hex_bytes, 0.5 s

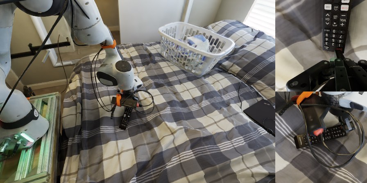R -33 687 570, 5 98 19, -98 0 21, 0. Camera 779, 2 71 71, 100 -3 0

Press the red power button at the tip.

8348058E0800800800FF9
